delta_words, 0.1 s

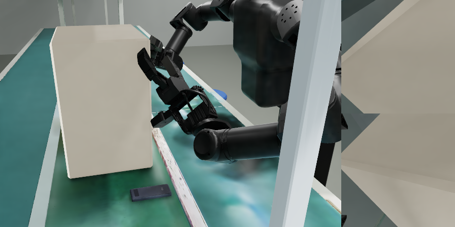R -129 183 1202, -28 -54 -80, 89 16 -42, 108. L -56 188 919, -45 -63 63, -55 -36 -75, 108. Camera 566, 0 38 92, 100 0 0

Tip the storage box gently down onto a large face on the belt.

R left 2 up 2 near 8 ccw 1 tipleft 2 L right 0 tipaway 0
